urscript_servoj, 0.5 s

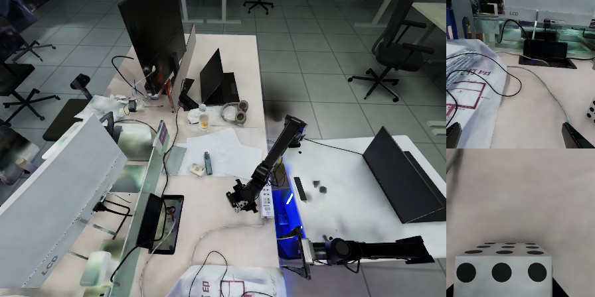R joints 49 126 98 -38 12 24, 371 60 35, 41 16 -90, 37 -93 0, 58. L joints -2 0 1 -4 0 -3, 245 287 144, 99 -6 -12, -5 -100 6, 88. Camera 469 355 945, -4 -56 -83, -100 6 0
servoj([0.8574, 2.2012, 1.7165, -0.6600, 0.2091, 0.4108]) # right
rq_move(87) # right
servoj([-0.0335, 0.0079, 0.0090, -0.0719, 0.0073, -0.0490]) # left
rq_move(0) # left

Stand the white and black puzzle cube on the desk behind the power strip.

servoj([0.8548, 2.2001, 1.6951, -0.6216, 0.2119, 0.4142]) # right
rq_move(205) # right
